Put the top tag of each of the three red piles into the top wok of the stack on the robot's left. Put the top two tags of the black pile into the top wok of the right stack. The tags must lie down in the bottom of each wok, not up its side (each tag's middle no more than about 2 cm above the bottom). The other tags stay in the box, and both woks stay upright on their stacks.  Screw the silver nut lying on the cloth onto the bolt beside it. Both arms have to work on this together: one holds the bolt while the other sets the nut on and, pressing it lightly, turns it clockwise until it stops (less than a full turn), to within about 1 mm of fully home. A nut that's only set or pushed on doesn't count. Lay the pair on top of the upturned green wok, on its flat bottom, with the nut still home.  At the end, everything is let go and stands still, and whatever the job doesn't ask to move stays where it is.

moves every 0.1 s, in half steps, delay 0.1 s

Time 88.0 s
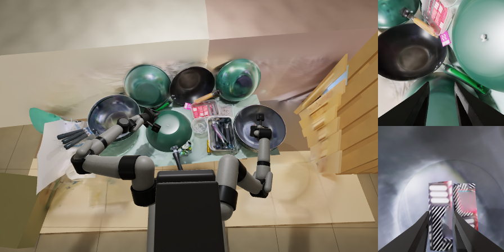C562 R610811406504586552600500493029e587759304 L458775414560558556459582460032e399705319

R498518493
R498512493
R495510494
R495510494
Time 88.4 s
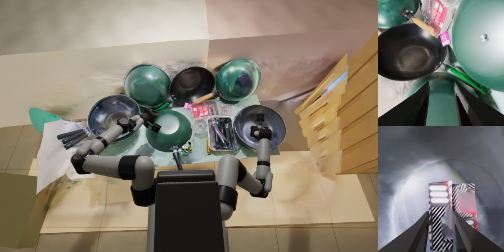C562 R611812406504585552600500493029e587759304 L458775414560558556459582460032e399705319

R495510494
R498506493
R498504496
hold
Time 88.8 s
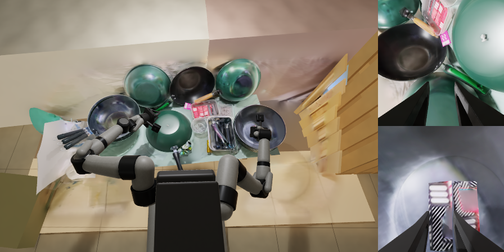C562 R610813405504586551600499493029e587759304 L458775414560558556459582460032e399705319

hold
hold
hold
R500500500500500500527
R500500500499500502527
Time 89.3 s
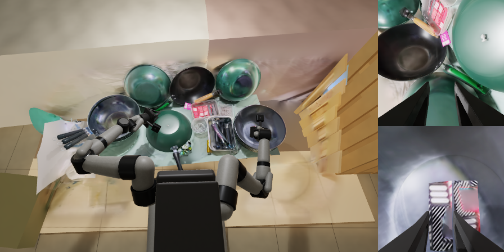C562 R610813405504586551600499494034e587759304 L458775414560558556459582460032e399705319

R500500500500500500517
hold
hold
hold
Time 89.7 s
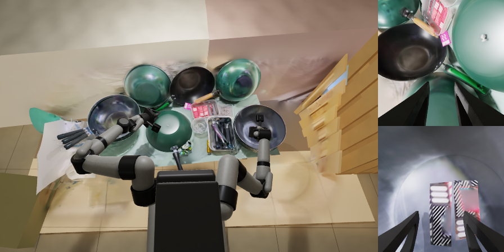C562 R610813405504586551600499494055e587759304 L458775414560558556459582460032e399705319

hold
R494478505
R485456509503500500500
R474420523508498499500
R473394532511500499500
R456394544513500500500
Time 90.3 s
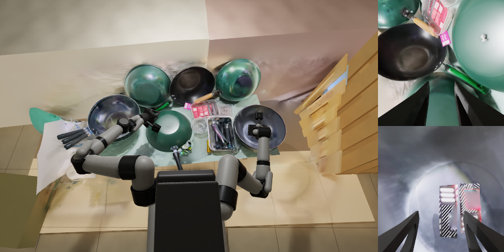C562 R605802407503585552600499495055e586760306 L458775414560558556459582460032e399705319

R444404550514502498500
R441436550510502500500
R442458549507500501500
R442470546
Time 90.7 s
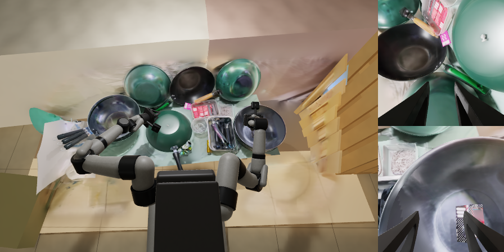C562 R594788417503581558600499495055e581761314 L458775414560558556459582460032e399705319

R471480528
R468486531504502501500
R459496537
R438496548504500501500
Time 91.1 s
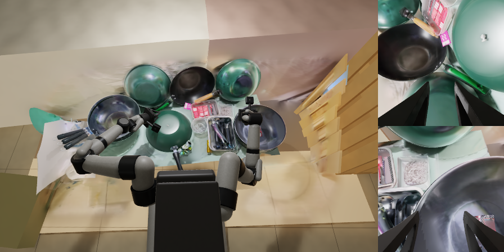C562 R585786423504581559600499494055e576761320 L458775414560558556459582460032e399705319

R464490533
R468494531
R458502538503500500500
R433504547
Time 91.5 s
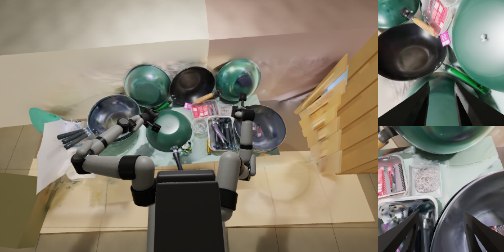C562 R576787430503580560600500495055e570762326 L458775414560558556459582460032e399705319

R466496531e462504523
R465500529503500500500e461504521
R446512531500496503500
R432516536500492503500
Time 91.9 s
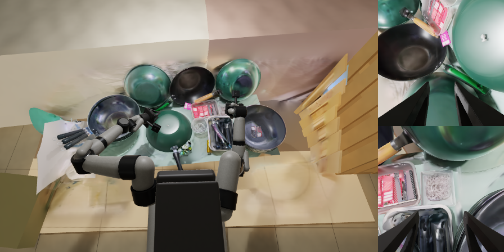C562 R567789436502580560600500497055e563762331 L458775414560558556459582460032e399705319

R463506525
R469508524501498498500
R454516530500496500500e463496522
R433522531500492503500e453496524
